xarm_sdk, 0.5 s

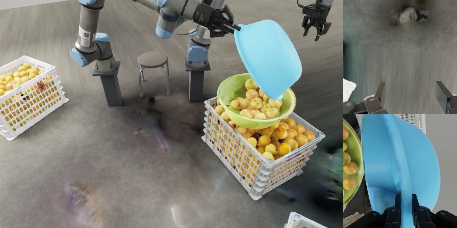R 515 378 743, 29 89 -35, 16 32 93, 15. L 212 885 555, 0 0 -100, -91 -42 0, 66. Camera 1393 104 1114, -74 1 -67, 4 100 -3
right.set_servo_cartesian([515.4, 377.6, 742.5, 110.7, -2.9, 161.0])
right.set_gripper_position(144)
left.set_servo_cartesian([212.4, 884.6, 555.2, 180.0, 0.0, -65.3])
left.set_gripper_position(645)

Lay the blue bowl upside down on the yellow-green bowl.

right.set_servo_cartesian([516.3, 423.4, 702.3, 100.3, -1.6, 170.2])
right.set_gripper_position(4)
left.set_servo_cartesian([212.4, 884.7, 555.2, 180.0, 0.0, -65.3])
left.set_gripper_position(641)
